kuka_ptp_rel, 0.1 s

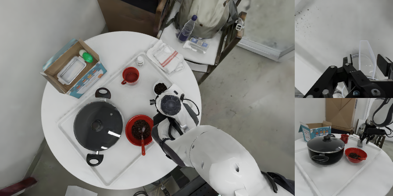R joints -10 42 -5 -119 -17 172 34, 593 -148 73, 17 -11 -98, 51 86 -1, 50. Camera 508 5 981, 15 -10 -98, -56 -83 0

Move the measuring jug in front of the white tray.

GRIP(50.0)
